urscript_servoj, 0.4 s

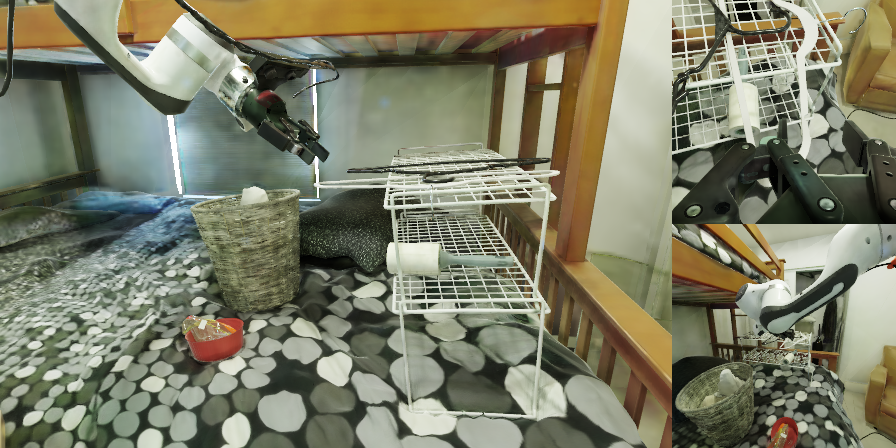R joints 20 21 13 -93 -59 97 -68, 650 151 402, 34 -74 -58, -89 -44 5, 51. Camera 222 -480 511, 57 76 -30, 80 -60 -1
servoj([0.3547, 0.3724, 0.2270, -1.6172, -1.0299, 1.6855, -1.1910])
rq_move(107)

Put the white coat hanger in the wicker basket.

servoj([0.3073, 0.3861, 0.1920, -1.6629, -1.0569, 1.7794, -1.1809])
rq_move(106)
